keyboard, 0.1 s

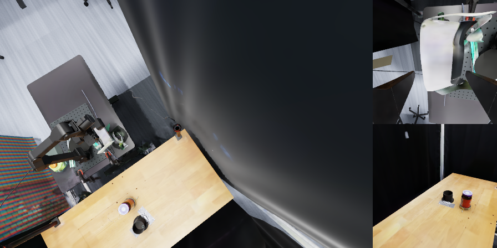R -545 1027 145, 8 99 14, -82 15 -55, 84. Camera 1264, 0 98 18, 100 0 0

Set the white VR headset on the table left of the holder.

> a1 f1 w1 q1
